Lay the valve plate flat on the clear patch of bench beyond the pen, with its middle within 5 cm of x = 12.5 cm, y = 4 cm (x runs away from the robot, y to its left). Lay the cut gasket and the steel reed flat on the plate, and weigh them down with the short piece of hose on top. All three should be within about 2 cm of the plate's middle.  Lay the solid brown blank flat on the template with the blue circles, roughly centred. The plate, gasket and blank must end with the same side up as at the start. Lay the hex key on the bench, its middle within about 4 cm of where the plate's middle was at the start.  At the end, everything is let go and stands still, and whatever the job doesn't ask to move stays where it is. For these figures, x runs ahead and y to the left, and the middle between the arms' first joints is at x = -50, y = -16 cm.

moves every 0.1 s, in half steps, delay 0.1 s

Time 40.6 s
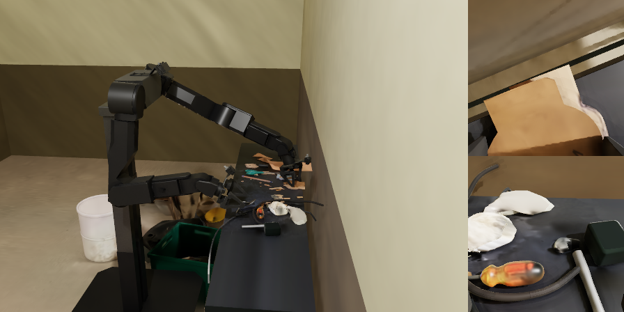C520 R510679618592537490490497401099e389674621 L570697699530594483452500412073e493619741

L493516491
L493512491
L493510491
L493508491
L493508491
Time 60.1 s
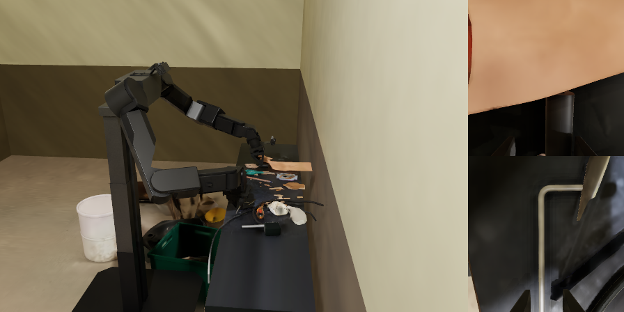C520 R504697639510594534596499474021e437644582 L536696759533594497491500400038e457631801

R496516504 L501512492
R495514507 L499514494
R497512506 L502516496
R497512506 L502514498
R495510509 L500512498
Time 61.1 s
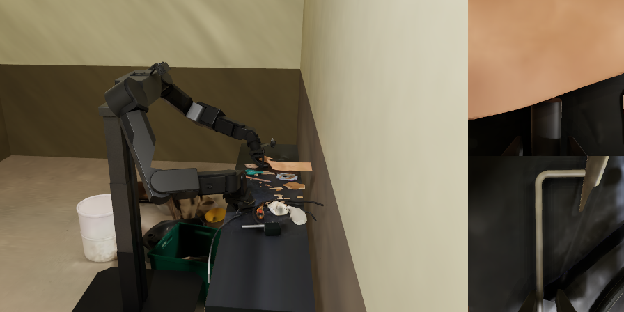C520 R504699638510594533596499473012e437645582 L536698757534594495489499401025e457632800

R493508509502500502493 L502500500500500500488
R495508509500500502494 L500500500500500500490
R495508509500502502495 L502500498500500500491
R495508509 L502500498500500500494
R495508509 L502500498500500500494
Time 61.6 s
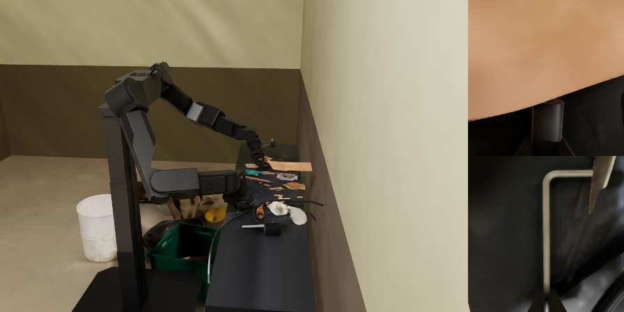C520 R504699638510594534597499474004e437645582 L536698757534594496489499401015e457632800

R495508509 L502498498500500500504
R495496509500500502504 L494490501
R495486509 L486480499
R497470506 L480472502
R499456510 L478468500
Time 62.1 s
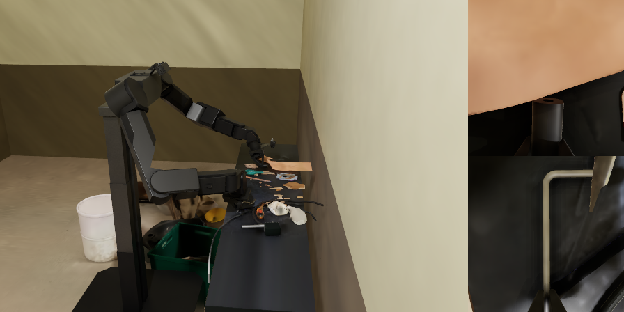C520 R504699638509594532596501473003e437645582 L535697756533594495490499401015e457632800

R503438510504498496500 L485448512
R503430506 L493426511
R509444505501496494500 L503438506
R509466507501496494500e511480487 L510458503499502492500
R503484508e507486491 L507478505
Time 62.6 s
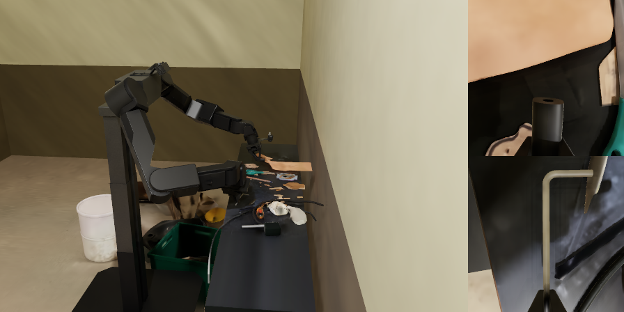C520 R503690639508594533596501472003e437642580 L532689756531595495489499401015e456629803

R501486506 L503484508
R503482506 L503484508
R503482508 L503484508
R505486506 L503486506
R504492502 L504490504
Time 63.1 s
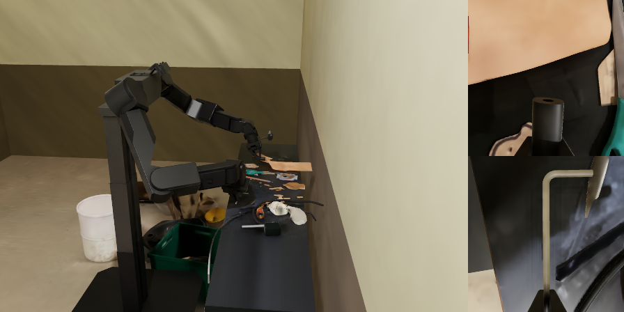C520 R503689639508594533596501474003e438641579 L532688757532595495489499401015e456628804

L504494500
L502496502
hold
hold
hold
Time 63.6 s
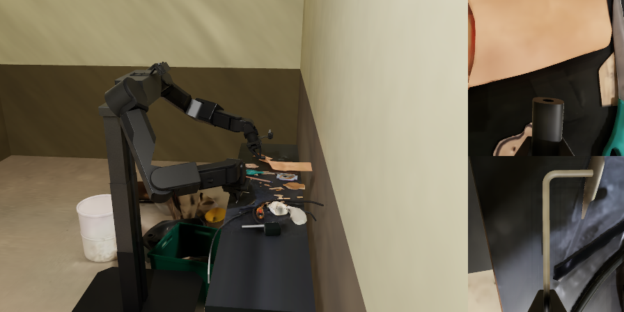C520 R503689639509594533596500474003e438641579 L532687757533594496489499401015e456628804

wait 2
R510502523500508500500 L516500482500506500500
R525502548500516500500 L530500465500512500500
R530504573502516500500 L545502453500516500500
R533502589504516498500e539520550 L544516443500518502500
R535504581502520498500e539512548 L541522445502516504500
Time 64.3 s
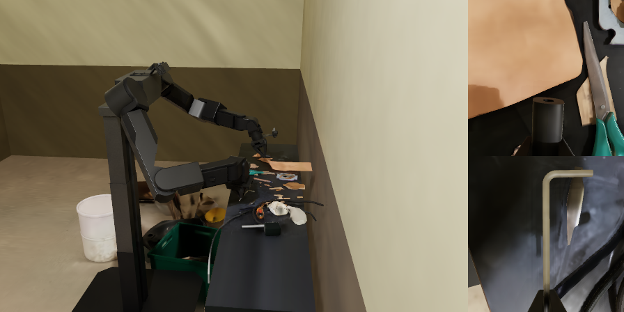C520 R508689647512594533592501461003e441644584 L539684751535593491480499402015e460627801

R521502546498508498500 L527518469502508504500
R520504552500510500500 L529516467502508504500
R529510561500518500500 L534518458502514504500
R533510581502520500500e537516563 L546516443500518504500
R527528570500516502500e536510555 L550514438500518502500
